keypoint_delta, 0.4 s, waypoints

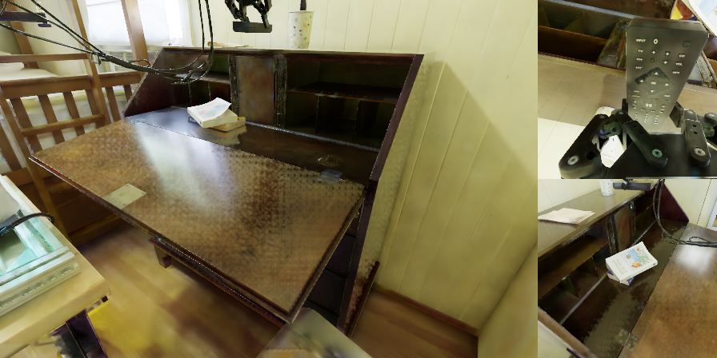R -34 -34 941, 35 86 37, -88 16 45, 58. Camera 285, 0 47 88, 100 -1 0

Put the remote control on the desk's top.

R492506609471507504545495473
